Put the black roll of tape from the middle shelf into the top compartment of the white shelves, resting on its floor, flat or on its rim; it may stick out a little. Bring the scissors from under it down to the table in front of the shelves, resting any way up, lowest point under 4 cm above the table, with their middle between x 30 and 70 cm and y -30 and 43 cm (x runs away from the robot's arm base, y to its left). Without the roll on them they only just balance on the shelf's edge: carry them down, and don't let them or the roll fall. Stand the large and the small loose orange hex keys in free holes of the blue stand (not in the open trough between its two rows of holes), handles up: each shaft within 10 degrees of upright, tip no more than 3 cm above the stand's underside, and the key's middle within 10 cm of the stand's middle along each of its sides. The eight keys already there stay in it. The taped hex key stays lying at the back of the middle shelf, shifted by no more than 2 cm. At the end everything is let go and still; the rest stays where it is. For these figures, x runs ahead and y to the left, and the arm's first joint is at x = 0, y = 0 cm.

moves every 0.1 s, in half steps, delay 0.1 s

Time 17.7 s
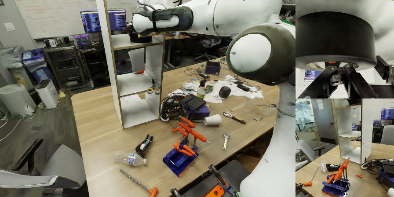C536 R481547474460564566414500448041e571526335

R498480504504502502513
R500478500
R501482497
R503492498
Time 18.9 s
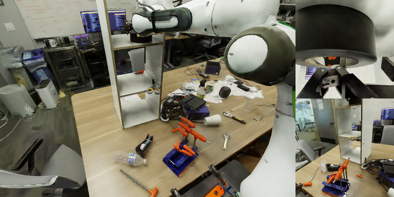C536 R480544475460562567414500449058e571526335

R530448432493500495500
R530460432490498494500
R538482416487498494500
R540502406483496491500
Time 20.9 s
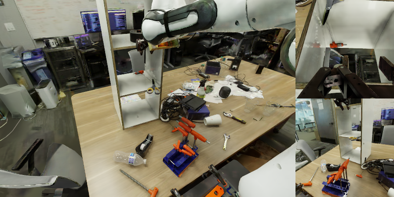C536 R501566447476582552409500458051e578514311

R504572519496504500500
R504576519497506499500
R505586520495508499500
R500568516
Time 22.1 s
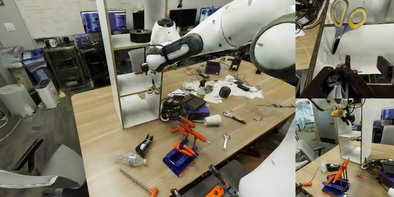C536 R507599453485587547405500469045e577519324

R494544510
R493536508498502501500
R492530507
R491524505
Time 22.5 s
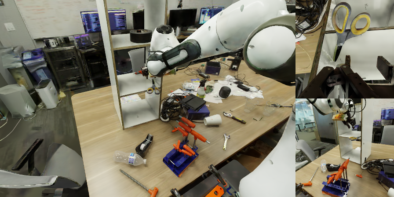C536 R508606455486588546404500471045e576520327

R490522506498500501500
R490522506
R491522508
R491518508
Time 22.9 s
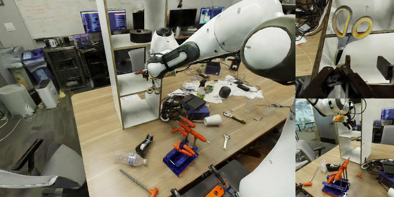C536 R508609455487588545404500472045e576521328

R490512506
R487506505
R487504505
R486502503
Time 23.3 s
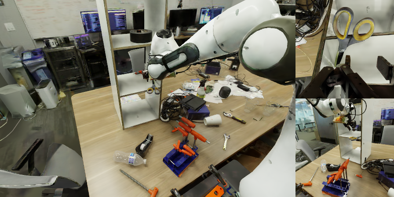C536 R508610455487588545404500472045e576522329

R487502505
R489502504
R493502504
R496500505
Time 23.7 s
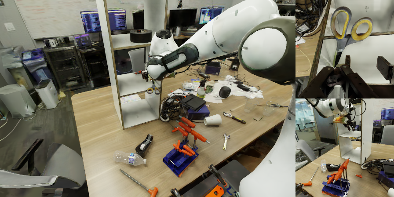C536 R507611455486588545404500472045e576522329

R498500504
hold
hold
hold
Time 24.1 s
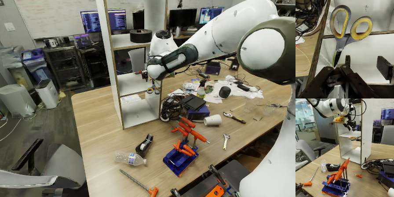C536 R507611456486588546404500472045e576522330

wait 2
R501502506504506500500
R503506514512510500500
R510514529523518503500
R515522538528524505500
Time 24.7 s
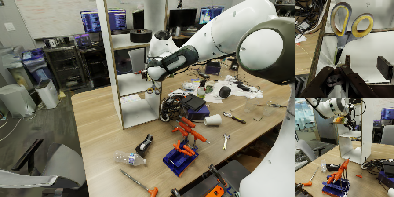C536 R507610458488586550403501475045e575523330

R521532541533528506500
R521534541536530507500
R520536539534530508500
R520534539533528509500
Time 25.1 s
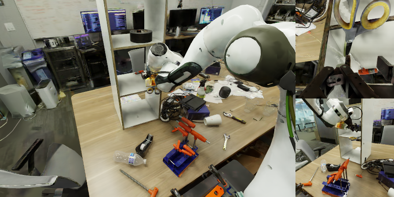C536 R510615465495575566401503489045e571525333

R515536538523520508500
R511538535515512505500
R508538530507506505500
R508536526504504502500
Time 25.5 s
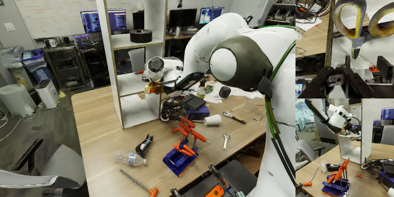C536 R512621469500567574400501499045e565528335

R505522518
R502516512
R500512509
R501508506
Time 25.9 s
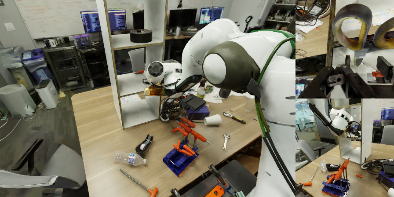C536 R513626471500567575400500500045e563531338

R503510505
R503512505
R503510505
R503512505
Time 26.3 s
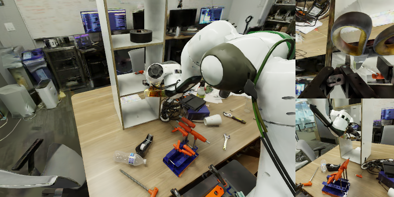C536 R512628471500566575400500500045e562532338

R503514505
R505514504
R505514504
R504514502
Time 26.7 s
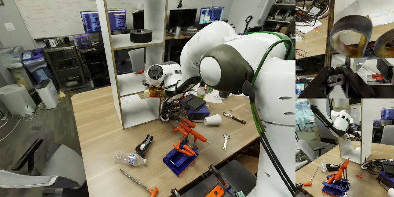C536 R512629471500566575400500500045e562533339

R505514501
R505514501
R505514501
R505514501
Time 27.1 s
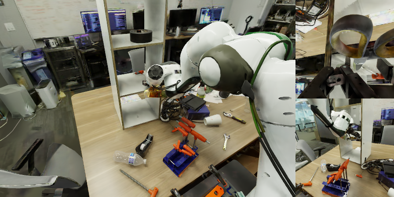C536 R512629471500566576400500500045e562533339

R504514500
R504514500
R503514498
R503514498500500500460
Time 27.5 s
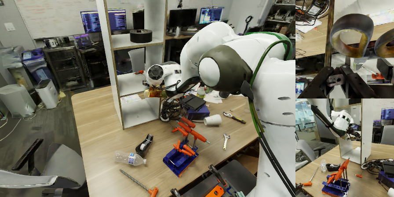C536 R512629471500565576400500500045e561533339

R503514498500500500460
R503516498498500501460
R504514495497500499466
R503516494497500499475
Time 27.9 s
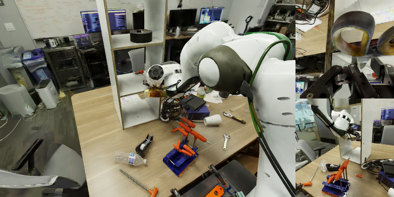C536 R513628472500565576400500500023e561533339

R501516493497500499479
R501516493497500499479
R501516493497500499479
R501516493
R501516493
R501516493
R501516493
R501516493
R501516493
R501516493
R501516493
R501516493
R501516493
R501516493
R501516493
R497498495
R492480498
R494462473
